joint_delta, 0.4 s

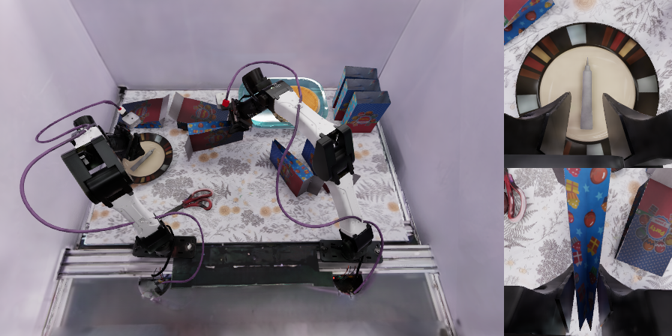R joints 37 132 125 -49 -46 -55, 376 109 169, -12 80 -59, 96 24 13, 23. L joints 38 100 65 -36 45 65, 339 444 79, 60 -43 -67, -57 -82 1, 42. Camera -220 27 942, 49 0 -87, 2 -100 1

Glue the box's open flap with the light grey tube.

R500500500500500501477 L501556439607507531496
